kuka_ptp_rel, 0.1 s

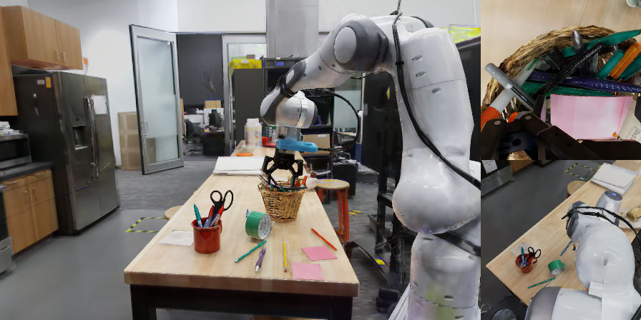R joints -15 13 -16 -111 16 123 -1, 533 -277 129, 6 13 -99, 63 76 14, 85. Camera -50 657 421, 63 -76 -18, -77 -64 -1

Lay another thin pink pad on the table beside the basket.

PTP_REL {A1 -0.03, A2 0.05, A3 0.04, A4 0.02, A5 0.01, A6 0.03, A7 0.00}
